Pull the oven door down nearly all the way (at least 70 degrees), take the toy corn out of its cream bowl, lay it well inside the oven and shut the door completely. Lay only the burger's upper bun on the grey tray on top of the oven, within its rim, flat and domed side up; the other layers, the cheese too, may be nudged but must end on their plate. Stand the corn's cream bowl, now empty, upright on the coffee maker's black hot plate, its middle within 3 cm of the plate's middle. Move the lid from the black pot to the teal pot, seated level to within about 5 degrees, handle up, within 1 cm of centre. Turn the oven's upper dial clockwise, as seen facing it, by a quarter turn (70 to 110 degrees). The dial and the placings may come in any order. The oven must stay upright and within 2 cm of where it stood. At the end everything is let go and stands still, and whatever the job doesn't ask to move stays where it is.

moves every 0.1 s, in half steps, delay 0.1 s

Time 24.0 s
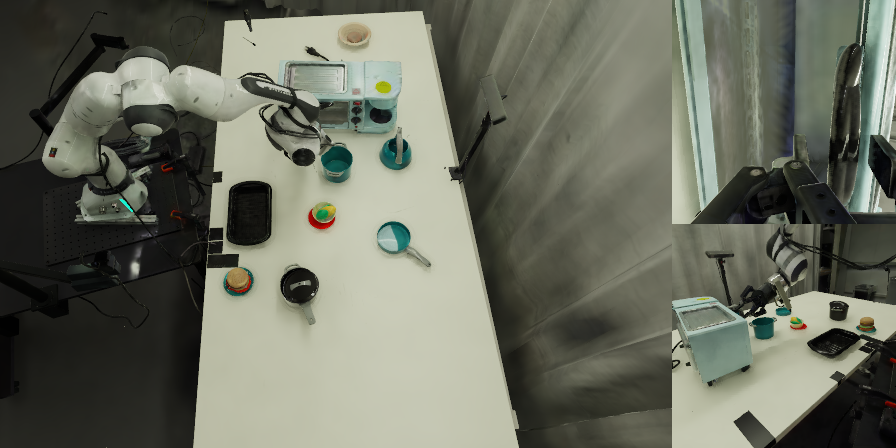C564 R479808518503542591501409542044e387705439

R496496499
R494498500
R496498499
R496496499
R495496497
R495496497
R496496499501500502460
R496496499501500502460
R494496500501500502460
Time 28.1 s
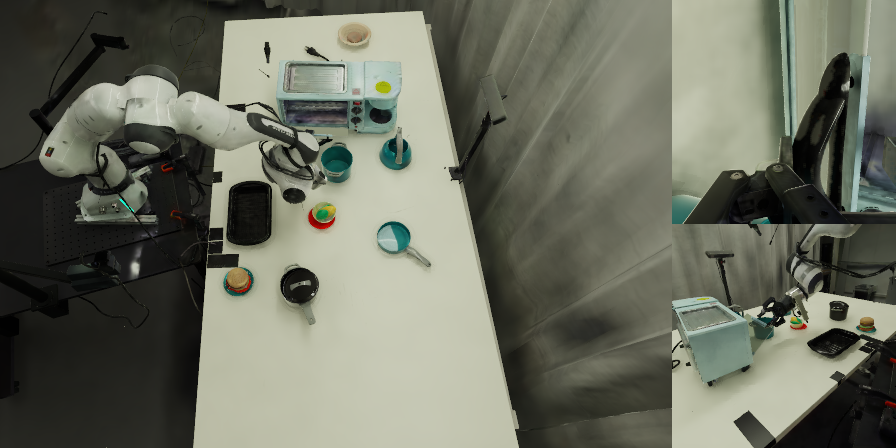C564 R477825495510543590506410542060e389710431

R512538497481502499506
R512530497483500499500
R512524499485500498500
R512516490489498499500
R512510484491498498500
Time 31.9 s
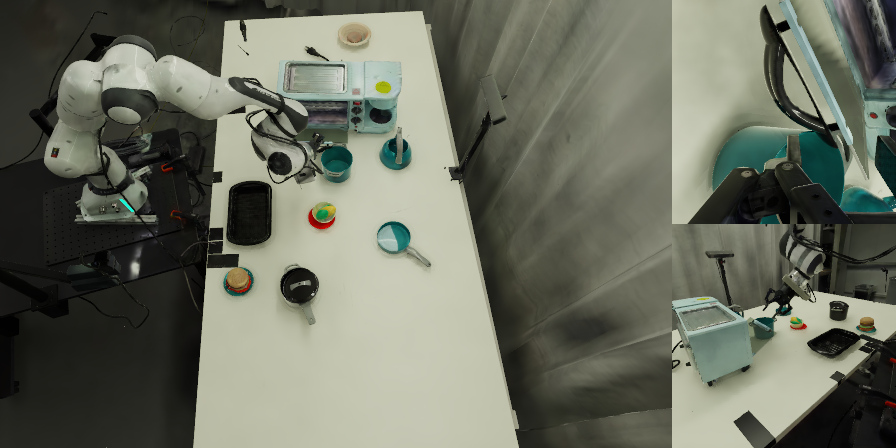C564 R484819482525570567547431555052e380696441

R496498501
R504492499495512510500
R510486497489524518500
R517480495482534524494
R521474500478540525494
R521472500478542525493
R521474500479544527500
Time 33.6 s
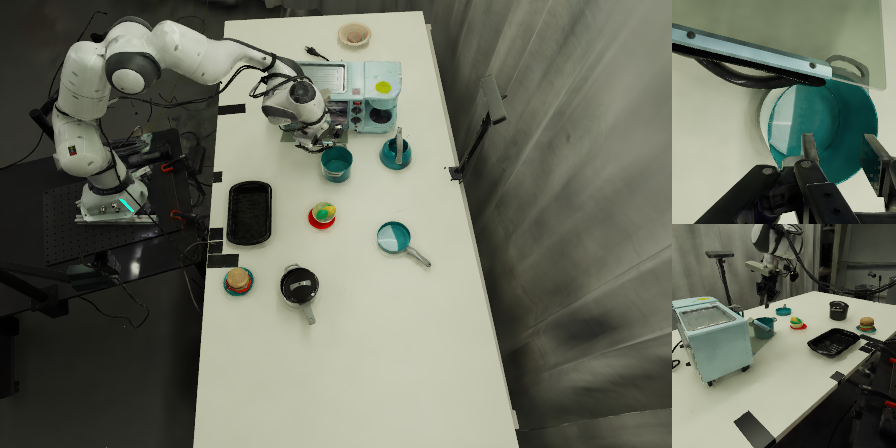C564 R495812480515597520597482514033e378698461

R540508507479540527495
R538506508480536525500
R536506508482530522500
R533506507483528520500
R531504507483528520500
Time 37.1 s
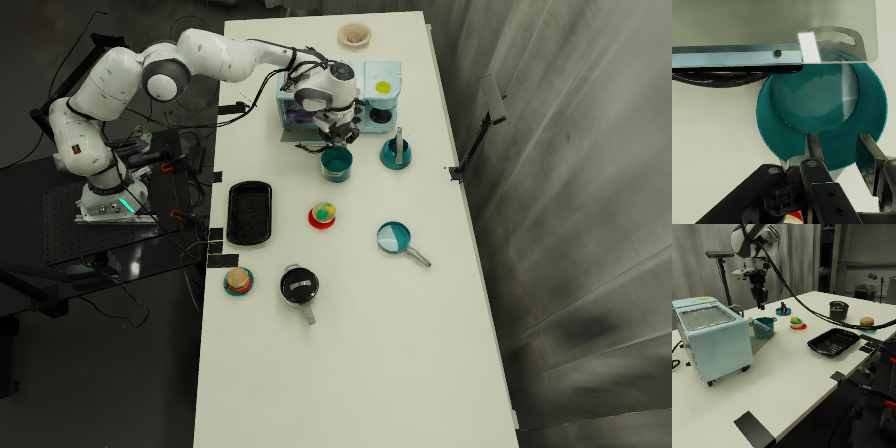C564 R500818479497600501600503502028e388716469

R453520483502448491500
R453520483500446492500
R453520481500446492500
R453520481500444492500
R453526481500444492500
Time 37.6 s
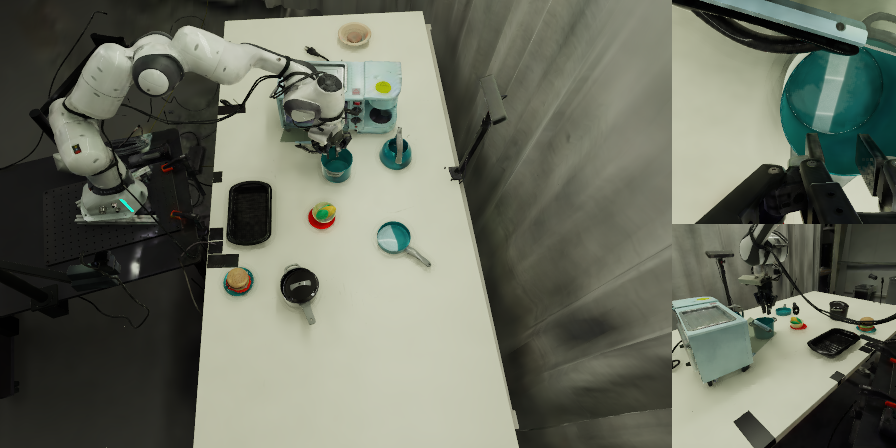C564 R495824475500600502595499531028e385710469

R455530482500444492500
R464534486500454494500
R474534489500466494500
R483528492500476494500
R491522497501480496500
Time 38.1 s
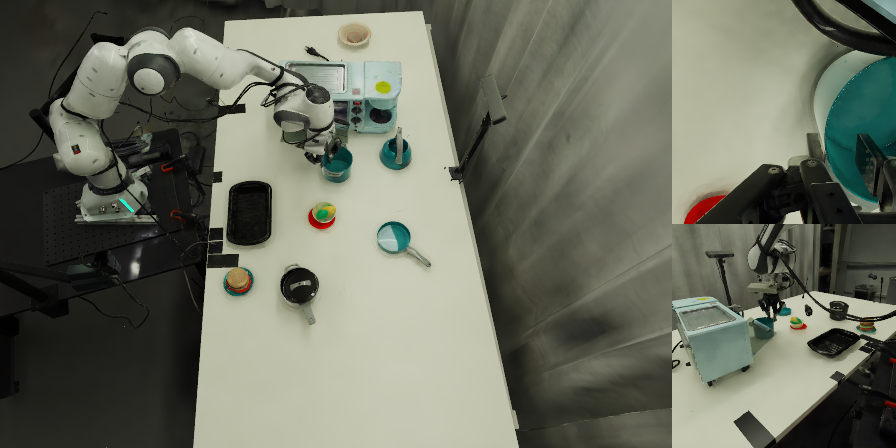C564 R489831472502600502585497552028e384707467

R496518499501486496500
R501514502499488496500
R502516501499492496500
R505520503499492496500
R507524502499492496500
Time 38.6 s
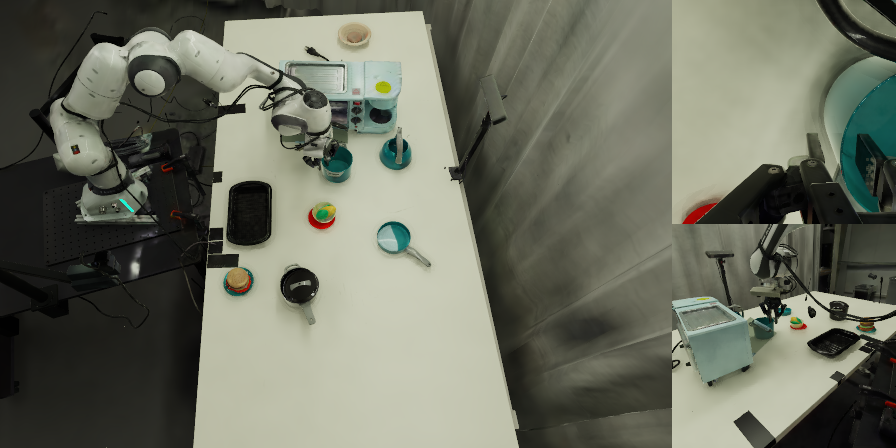C564 R487834472502600503584497554028e384707467

R509522502499492496500
R510516499498492494500
R511512501500494494500
R511508501501494496500
R509506502501494496500
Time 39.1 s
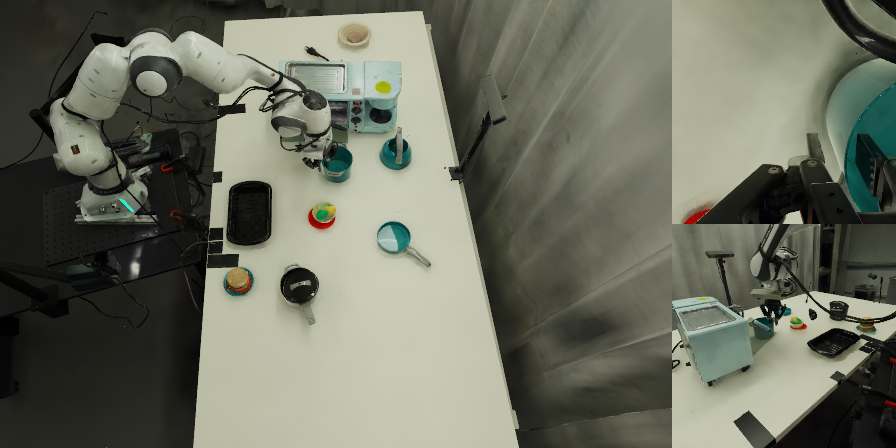C564 R487836472502600502584497555028e384708467

R509506502501494496500
R508506500499494496500
R504504499
R501502498
hold
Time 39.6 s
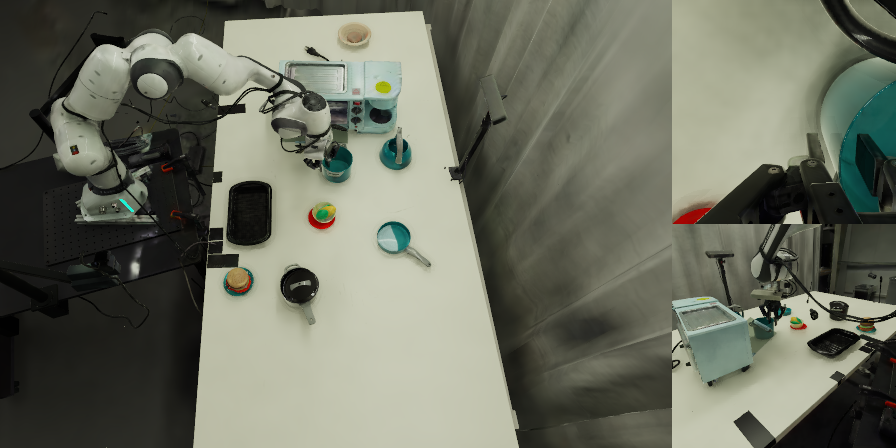C564 R488836472504600503582495557028e385708466

hold
hold
hold
R499500498
R501500498
R502500499500500500472
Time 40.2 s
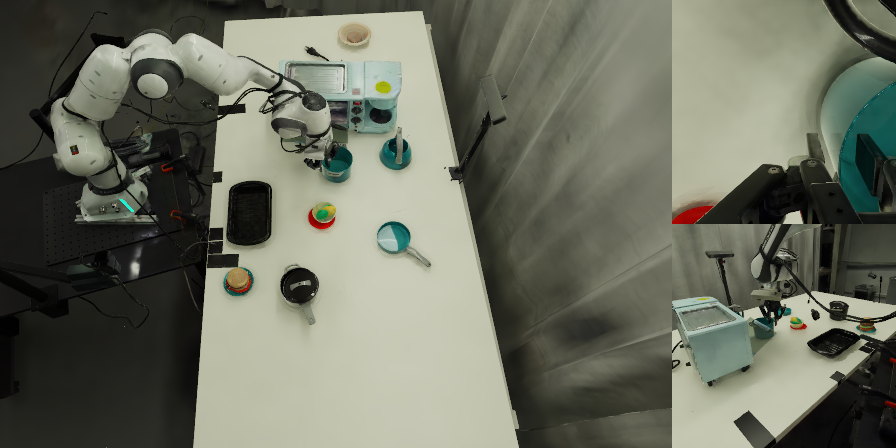C564 R489836472504600503582495557028e385709466

R502500499500500500472
R502500499500500500475
R502500499500500500485
R500500500500500500495
hold
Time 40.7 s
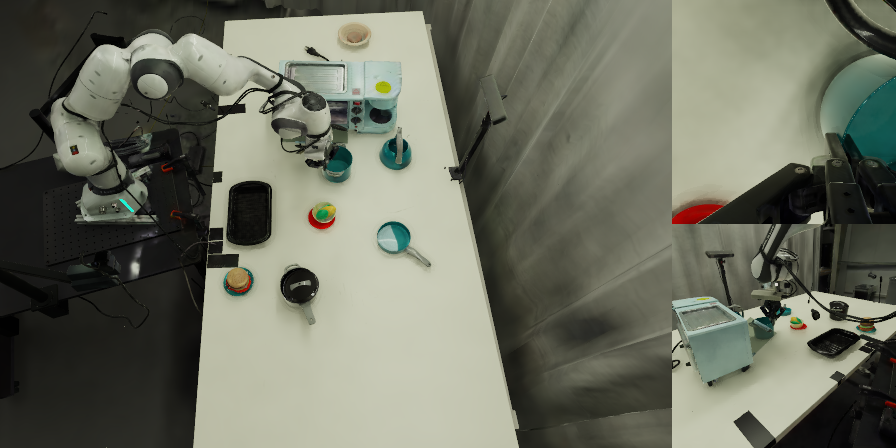C564 R489836472504600502582495557004e385709466

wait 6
R497500503501508502496
R497500503501514502496
R493500506501524502496
R492500507501532502496
R490500509500540500496
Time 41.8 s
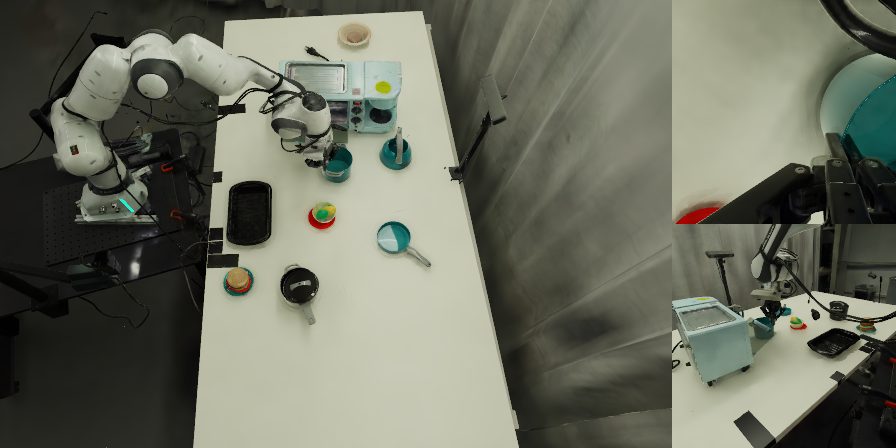C564 R489836472504600502585495552004e385708467

R491500511500546500496
R489500514500552500496
R492500515500554500496
R493500512500556500496
R495500512502558499496
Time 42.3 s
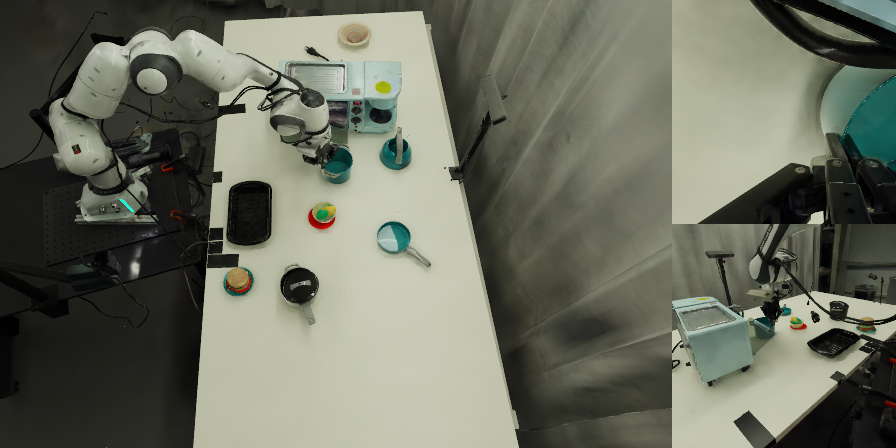C564 R487836474504600500596496528004e383708470

R496500514502558499496
R497500518502558499496
R498498521502554501496
R499498525502552501496
R501498525502538501496
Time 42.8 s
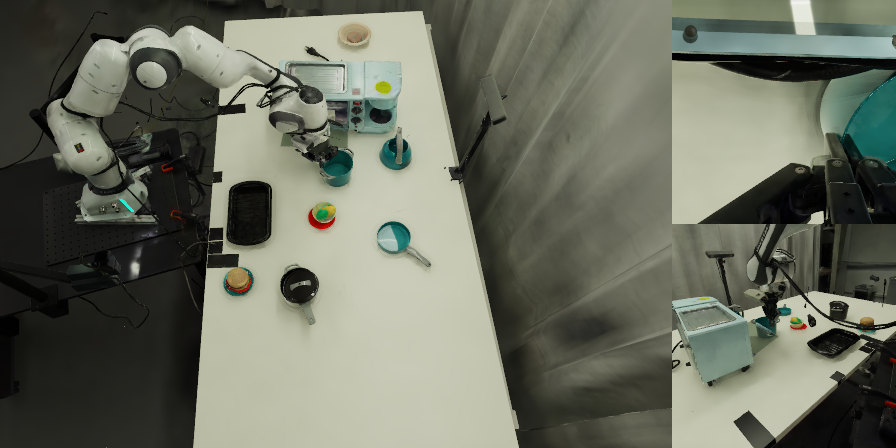C564 R486836476505600499600495496004e382709474

R505500524502536499496
R507500525502536499496
R510500526502536499496
R512498526502534499497
R513498523502526499497
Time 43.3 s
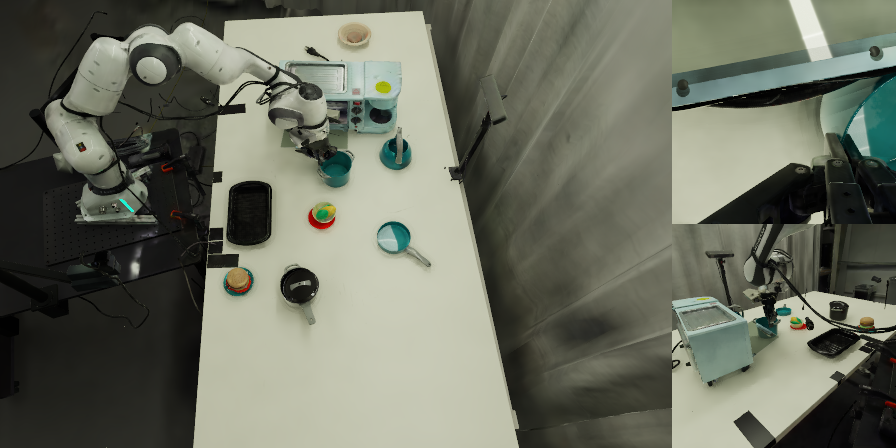C564 R486836477504600497597495478004e381710476

R513498521504518499497
R510498520504512501497
R509498516504508501497
R508498514504508501496
R508498514504506501496
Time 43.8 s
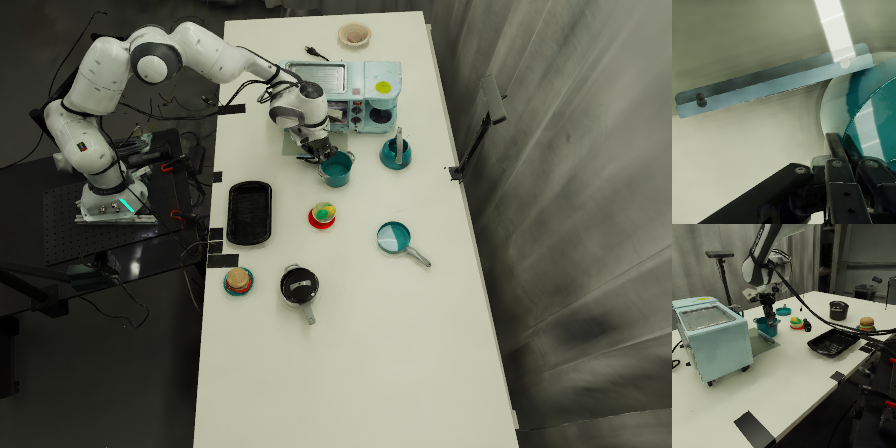C564 R486836478504600497596495473004e381711477

R508498514
R506500513
R505500511
R503500512
R501500510
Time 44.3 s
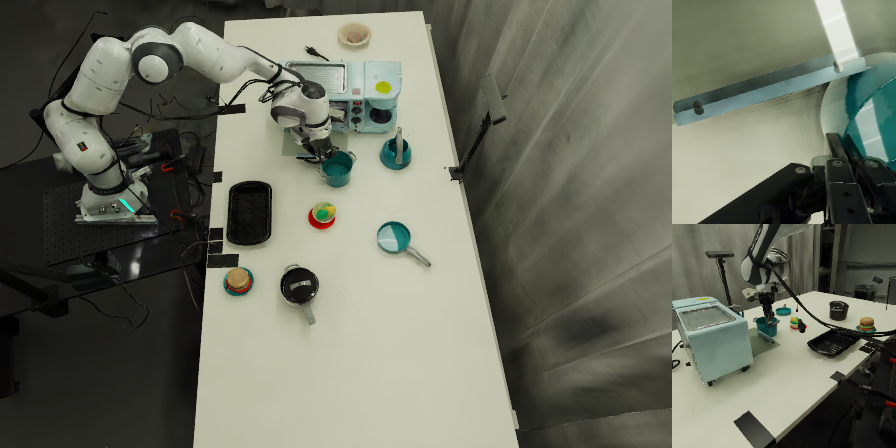C564 R487836479504600498595496470004e381712478

R501500510
R501500510
R501500510
R501500510
R501500510
R501500510
R501500510
R501500510
R499500504502500499519
R498500501502500499519
R498474499500498500517
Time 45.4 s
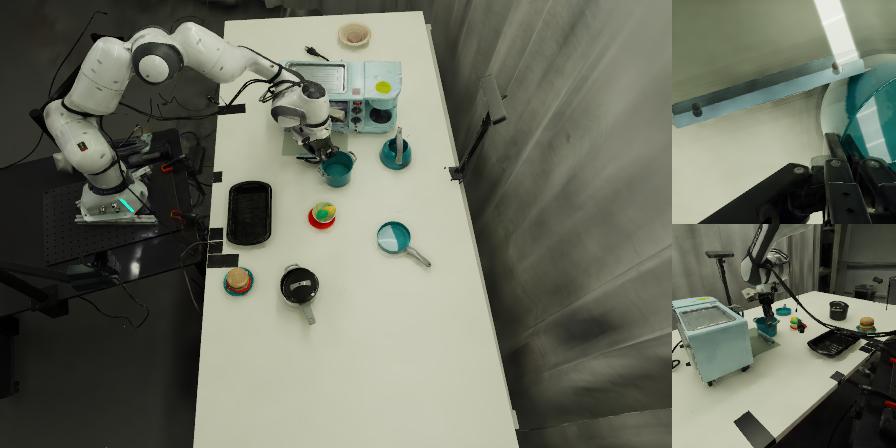C564 R488836481504600499595496470015e381712478

R494450487498498501508
R493432469498488501500
R489418455498476501500
R485426442497462503500
R480438431495452504500
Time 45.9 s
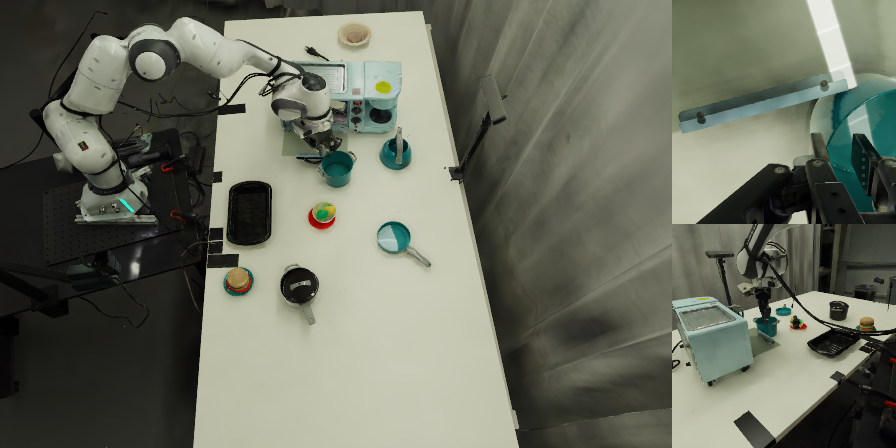C564 R490828482506600500597494479023e380709478

R475454424495448506507
R472464421495444506507
R473468423495444506508
R472470427495442506500
R473470429497442505505
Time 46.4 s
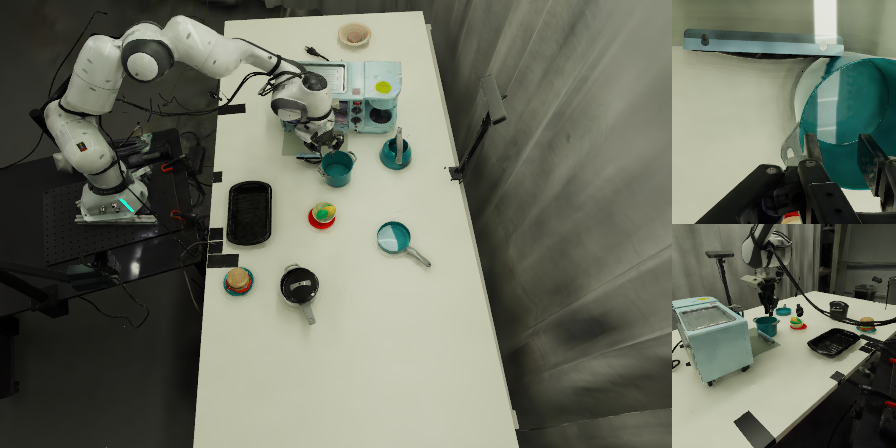C564 R491822474506600500599494510032e379705473

R471470431497442505500
R471470431497442505500
R471472431497440505500
R471474431497440505505
R471476429495440504505
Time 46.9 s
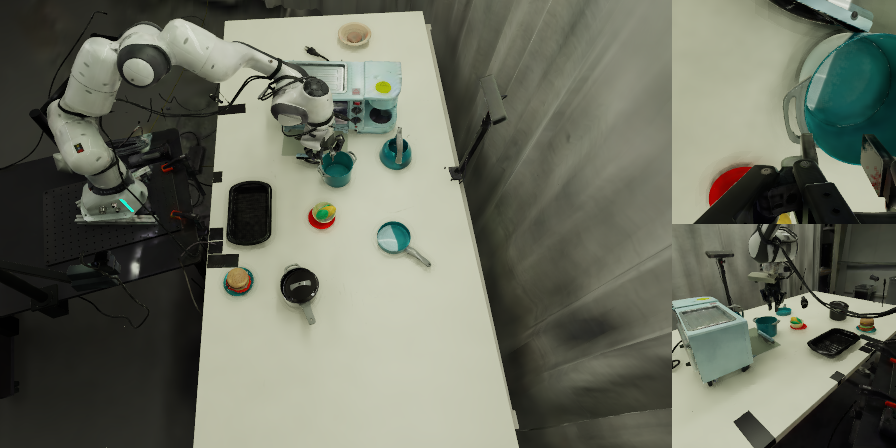C564 R492819467505600501590495543036e380703468

R471480429495442504506
R471482429495442504500
R471484431497442505500
R471486429497440505500
R473488429495440504505
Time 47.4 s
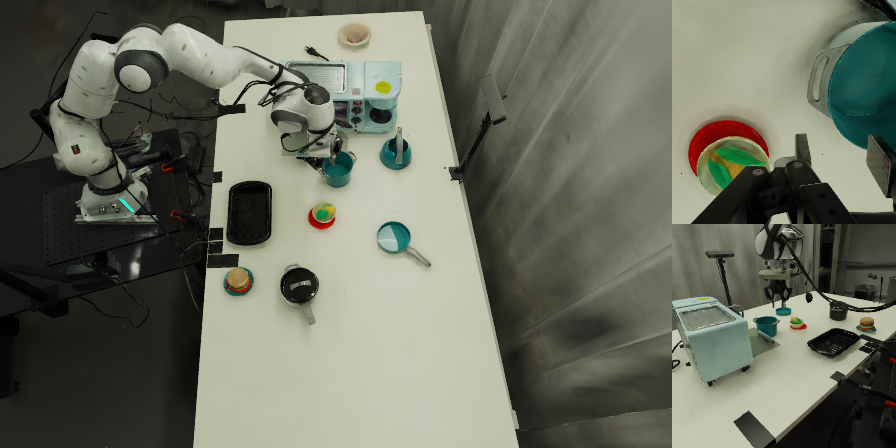C564 R492818459504600502571496571042e381701463

R475490428495440504505
R475492430495440504506
R475494430495440504500
R477494430495440504500
R477494430495440504500
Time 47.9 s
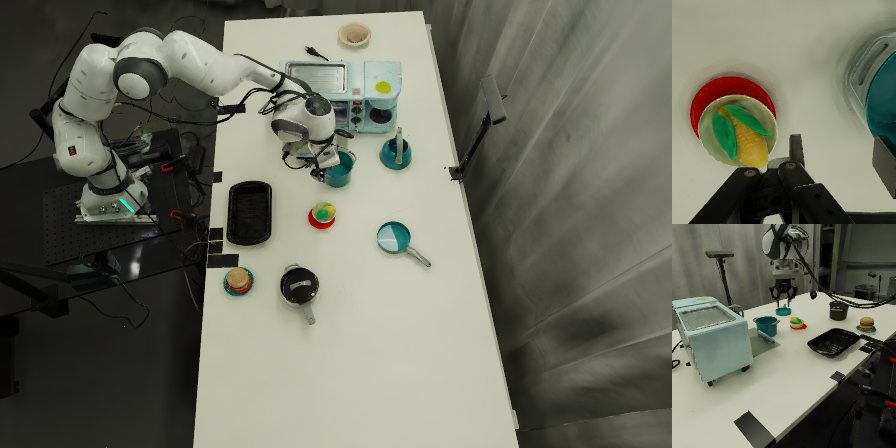C564 R491819451502600502543497590049e382701458

R479494429494440502500
R481494428494440502500
R483494430496440501507
R485494429496440501507
R485492442496456501505
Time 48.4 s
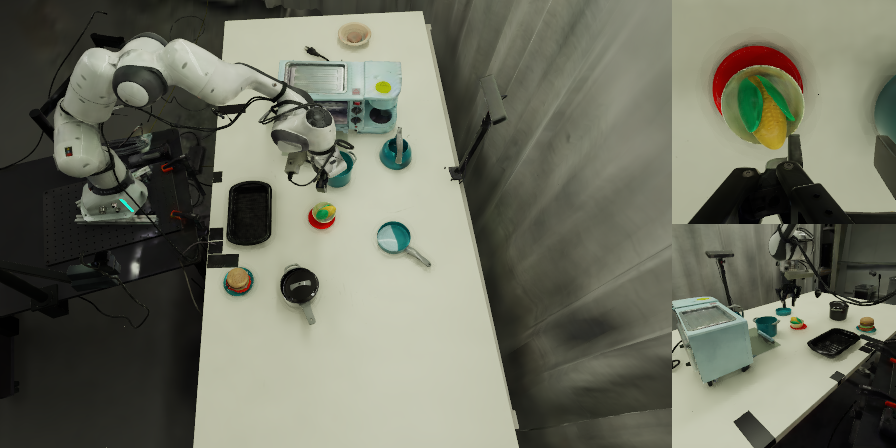C564 R491820443501600503510497599056e383701453

R488492445494458502500
R487492450494460502500
R487492450494460502500
R486492454494470502500
R486494454494474502500
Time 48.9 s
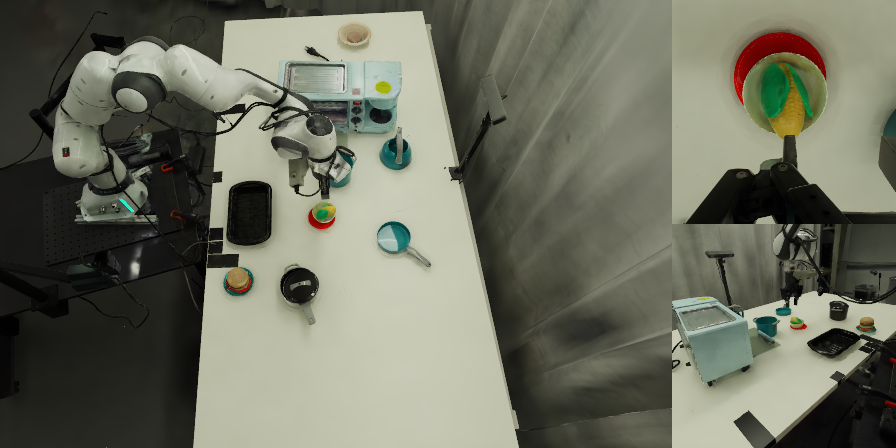C564 R491821438501600503489497599056e384702450

R486494454494474502500
R488496453492470502500
R488496451492468502500
R488496453494472502500
R490496459494480502500
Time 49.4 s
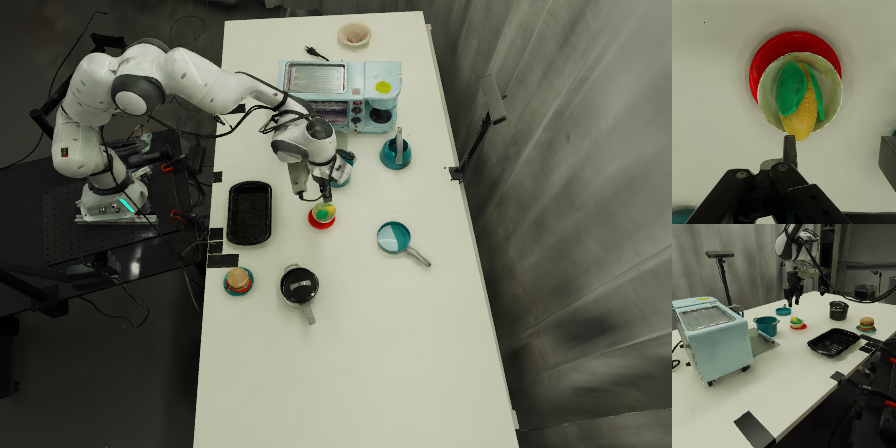C564 R491821435501600503476498597056e384702448

R489496464494486502500
R490496467494490502500
R489496470494492502500
R489496470494492502500
R490494474494494502500
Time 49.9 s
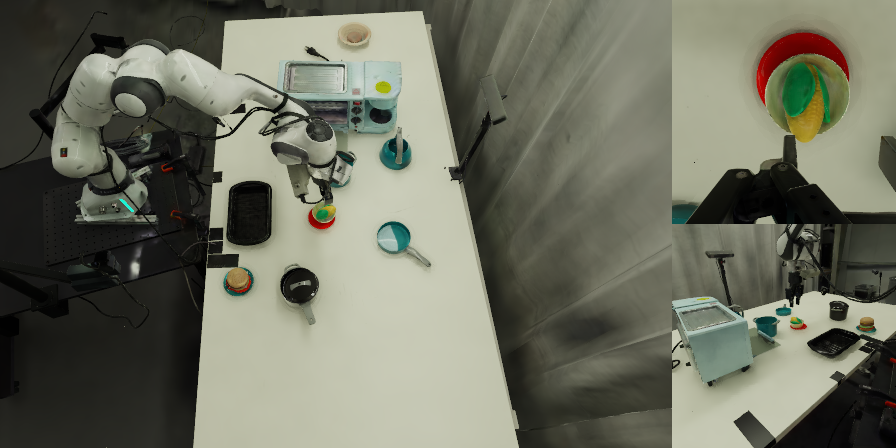C564 R490821433500600502472499596056e384702447

R492494481
R494492493
R494492502
R495492506
R495496504
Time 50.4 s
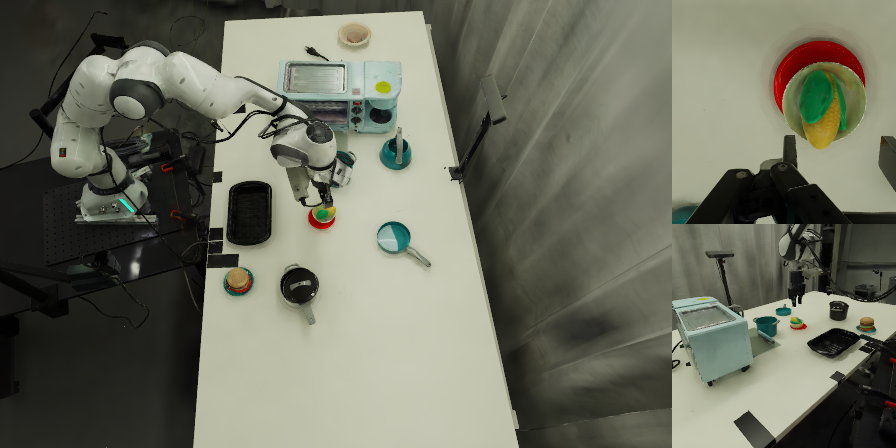C564 R490820431500600500470500595056e384701446

R494498502
R494502500
R494502500
R494502500
hold
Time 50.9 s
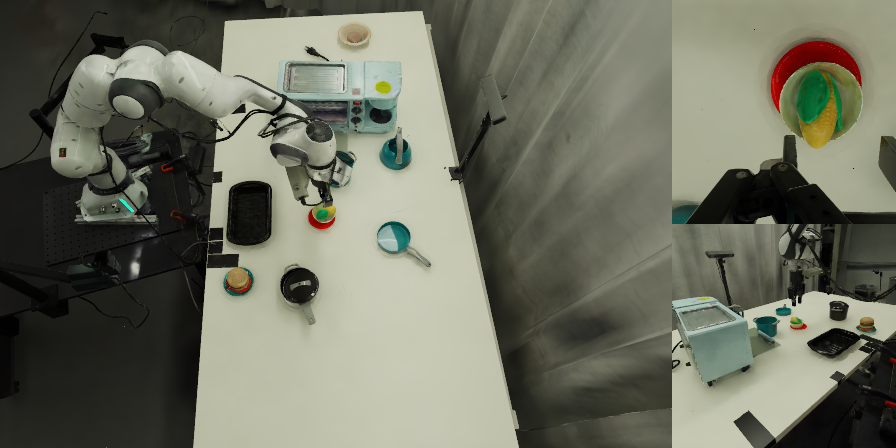C564 R489820431499600500470500595056e384701446

hold
hold
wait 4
R504528501
R505556503499504498500
R507582502499506498494
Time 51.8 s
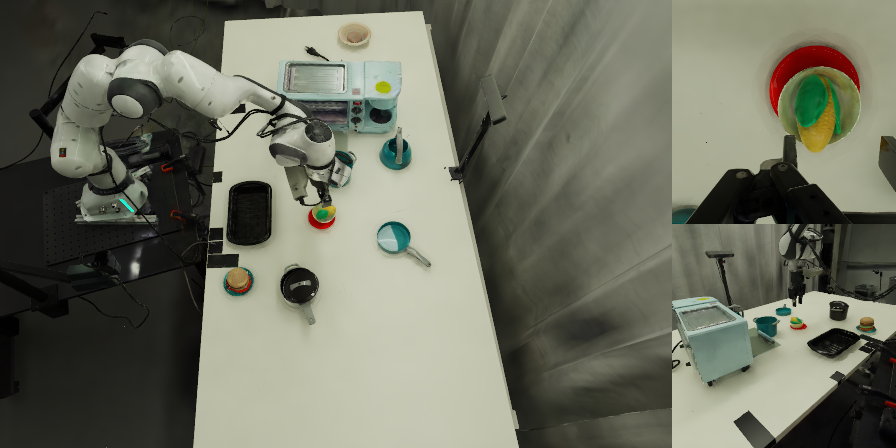C564 R488821431499600500470500595056e384702446

R511598503499508498494
R516592504501508498495
R519582507501506498500
R521566508503506497500
R521554508503506497500
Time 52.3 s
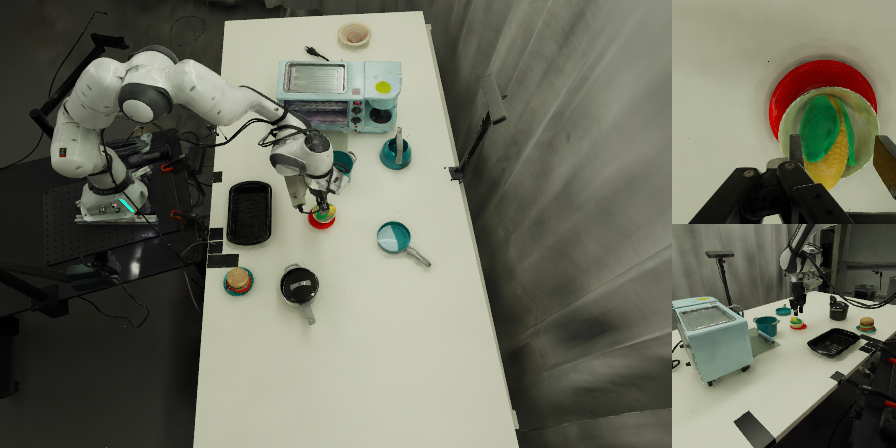C564 R487835430499600498471502596050e388706446

R523544508505506496500
R525538507505506496500
R525536507506506498500
R525536507506506498500
R527536507505504496500
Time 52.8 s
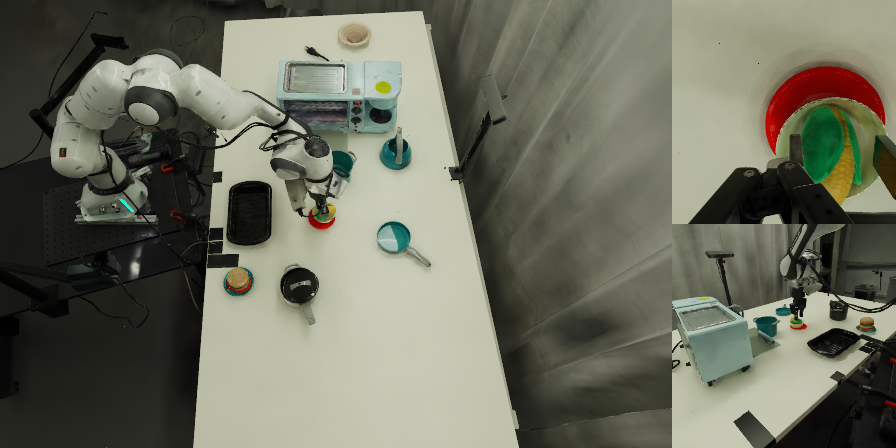C564 R486840430498600498471502596050e389709447

R527538507505504496500
R525536507505504496500
R525530507505504496500
R525524507505504496500
R525518505505506496500
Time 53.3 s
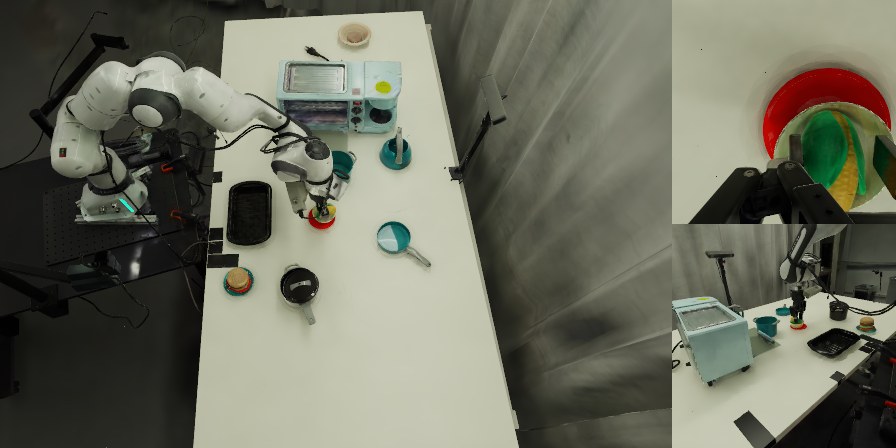C564 R487843431499600498471502596050e391711447

R525516505506506498500
R525516505506506498500
R522516504
R515514500
R506508500
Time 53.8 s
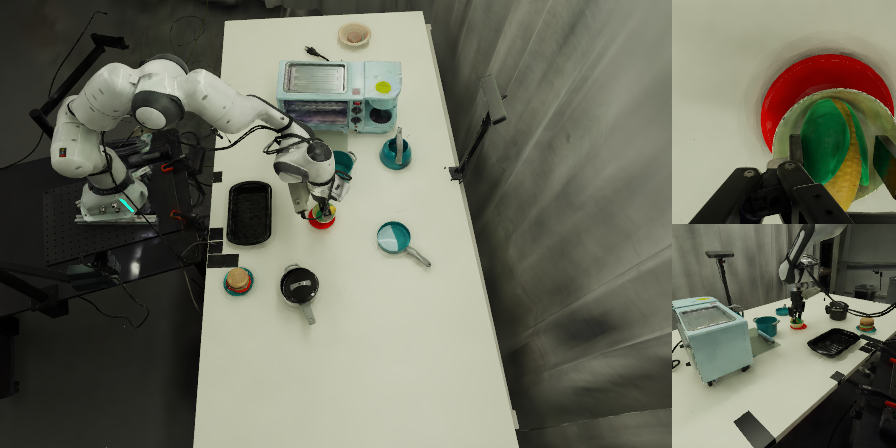C564 R490845431500600499474501596050e392713447

hold
R498496501
R494494502
R494494502
R494496502
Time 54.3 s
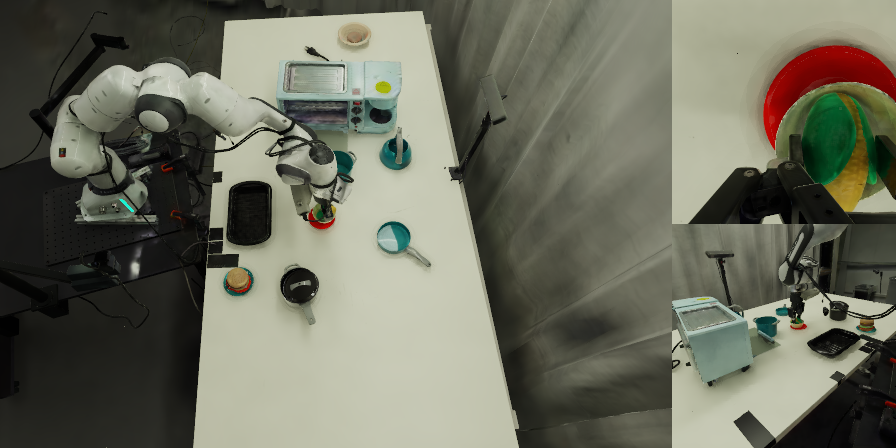C564 R490845431500600500474500597050e393715446

R494496502
R494496502
R496496501
R496496501
R496496501
R496496501500498500460
R496496501500498500460
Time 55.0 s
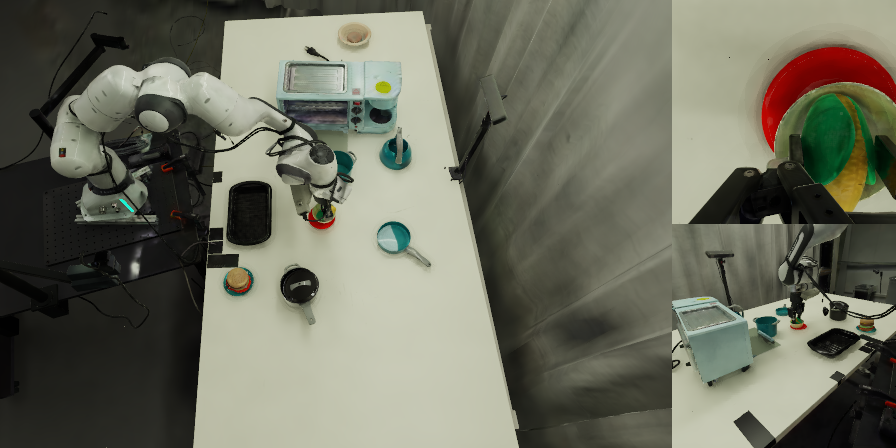C564 R490845431500600500474500597047e393715446

R496496499500498500460
R496498499500498500460
R496498499500498500460
R496500499500498500460
R496500499
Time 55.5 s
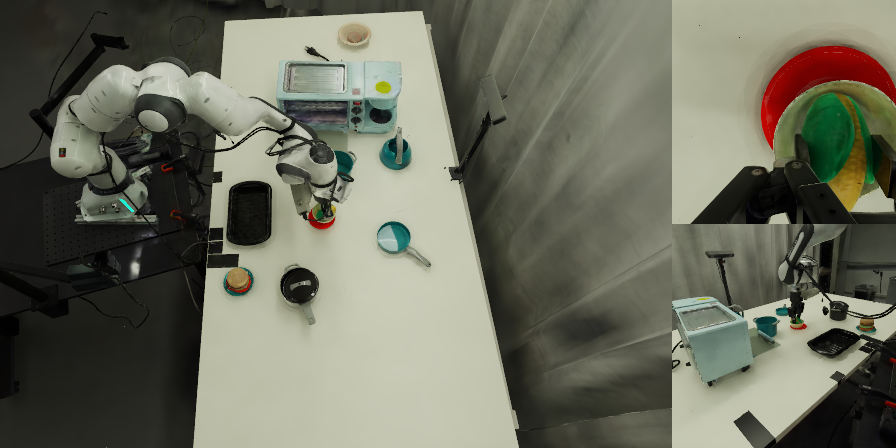C564 R490845431500600500474500596043e392714446

R496500499
hold
hold
R502478499
R502458499
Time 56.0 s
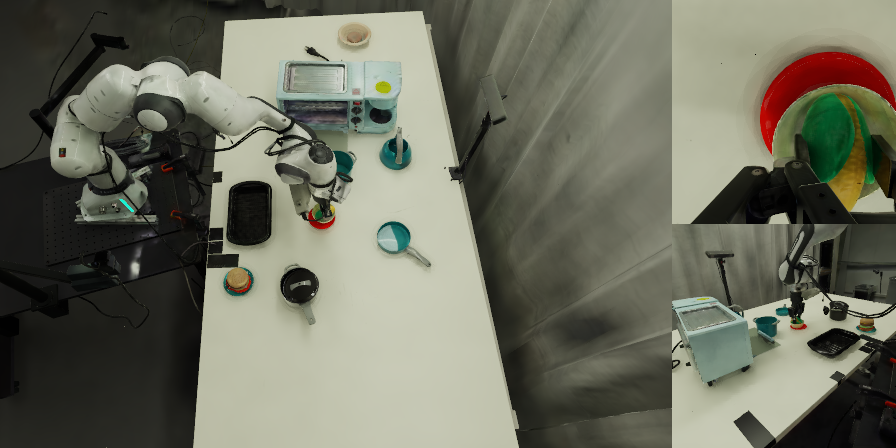C564 R489845431499600500473499596043e391713446

R499424517503508503490
R493396531507516510490
R487372554511526517490
R486360571515534523490
R490358580516538525490
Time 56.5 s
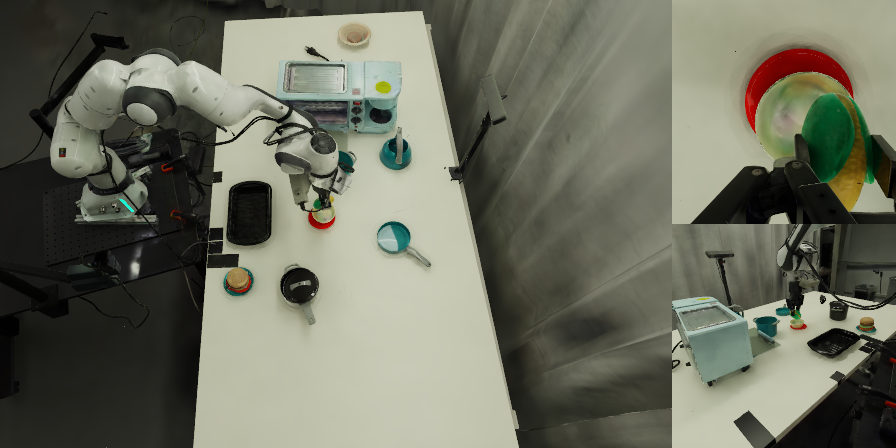C564 R488827437493600507481492598043e388706446

R493364583516540525490
R500410556507530517490
R507456529503520510490
R509494510498514507490
R511512501497510505490
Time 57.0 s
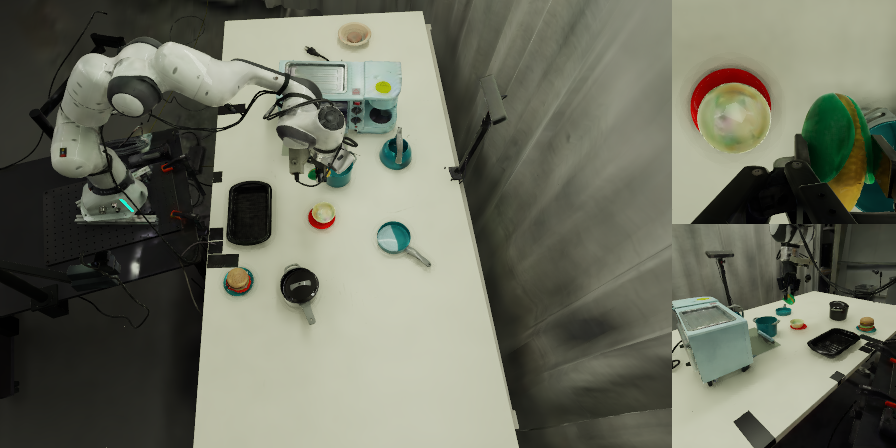C564 R485808448485598516495483598043e383700447

R512514499497510503490
R514514498497508503490
R516512497496506501490
R515508500
R511504501
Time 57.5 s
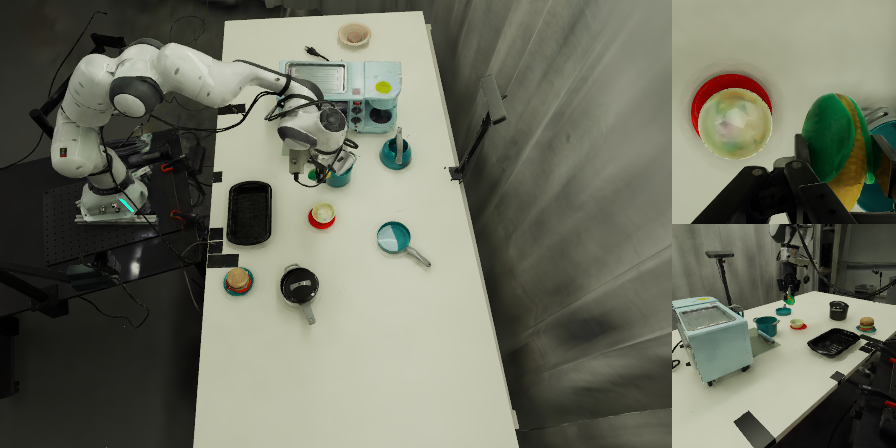C564 R486810448485598516499484599043e384701447

R505500503
hold
hold
R497498497
hold
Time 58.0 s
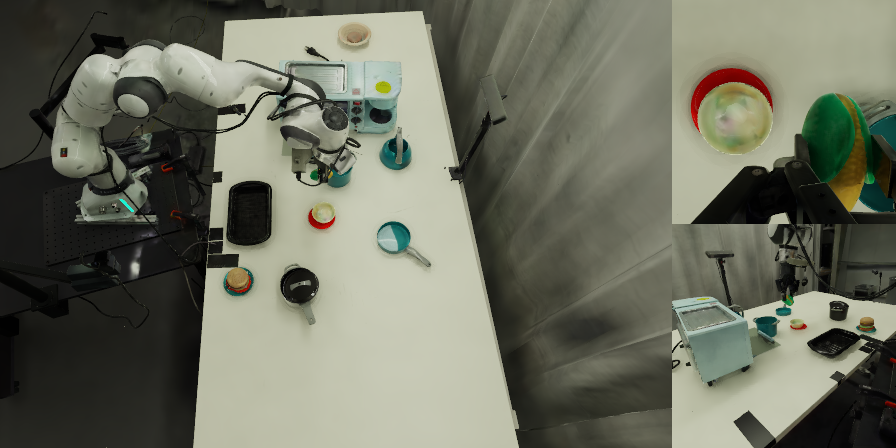C564 R487810448485598515500485599043e385703448

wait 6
R494504508502504501490e499500498
R487514527510514505490e501502498
R477526557520528511490e503506497
R469540586529546521490e508510498
R463552615538562528490e513516496
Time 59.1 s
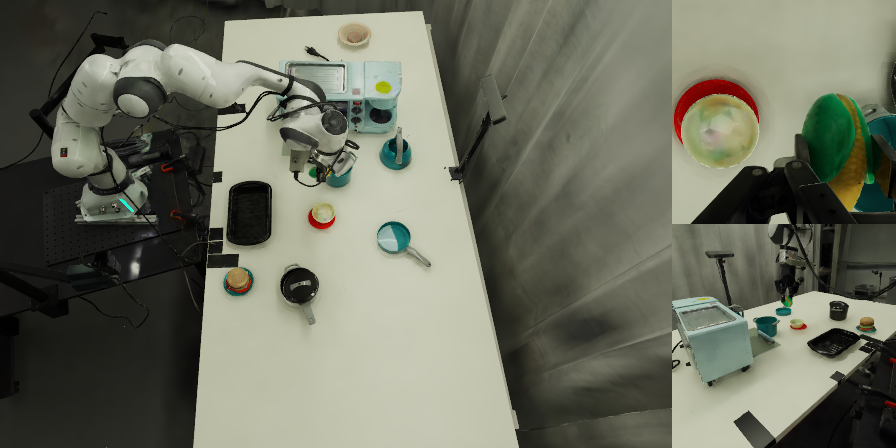C564 R485812454483595525511476597043e386703448

R461556635544574537490e517522493
R462554645549584546490e518526490
R465542648552590556490e519526488
R472530646553594566490e519528486
R480516637555592571490e518526484
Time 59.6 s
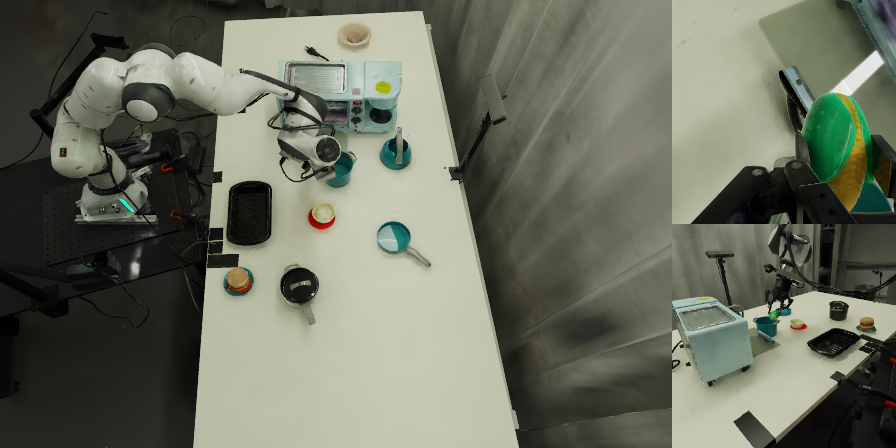C564 R478821483482575564565461565043e388707448

R488506622553588574490e516526485
R498498605549580573490e514522485
R504494584546572570490e512520486
R507492565540560563490e511516486
R507492546532548553490e509514487
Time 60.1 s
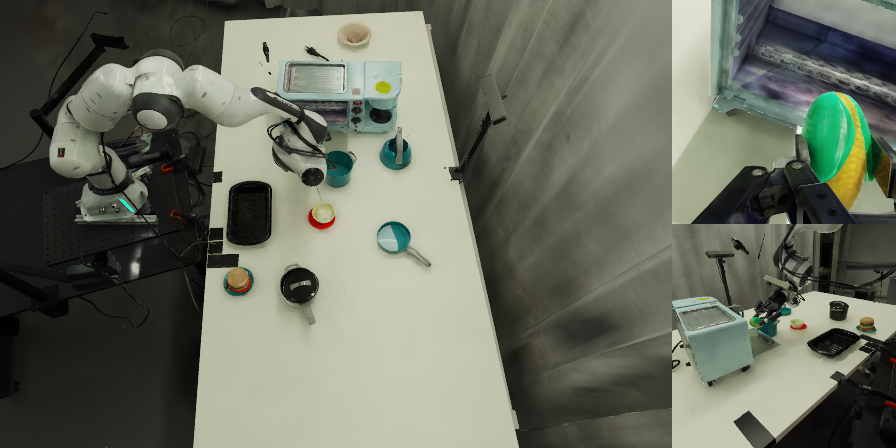C564 R478821504496544590598484513043e391711447

R504496528524532539490e505510488
R501498512514518525490e503506491
R499500502507510517490
R498500501503506512490
R496500499502504508490
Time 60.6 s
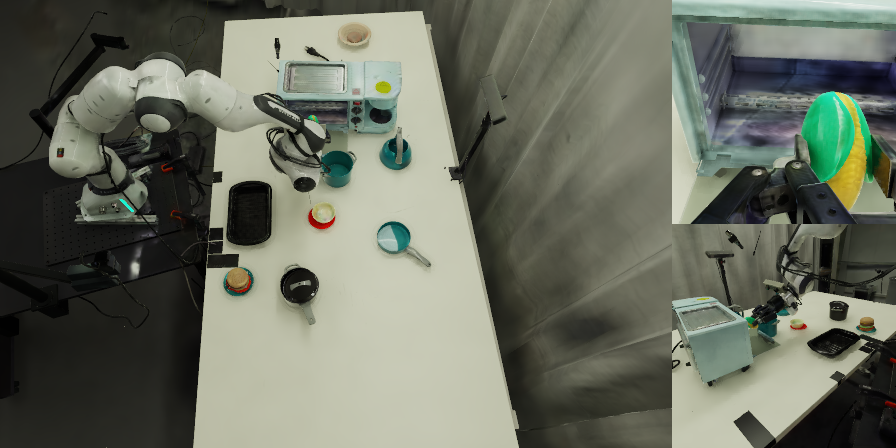C564 R479820508502535594600498499043e391713446

R496502499502502506490
R494502500502502506490
R496502499
R496502499
hold
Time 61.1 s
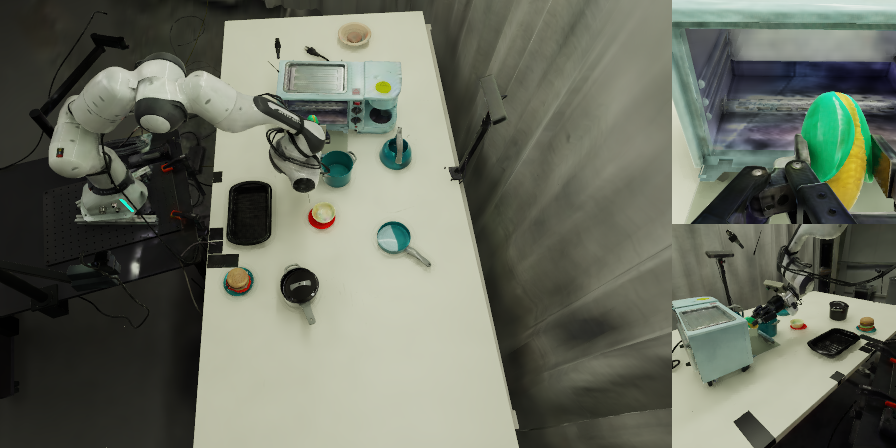C564 R478820508502534594600500498043e391713446

hold
hold
hold
R502508529
R504514557502500499490
R506516557
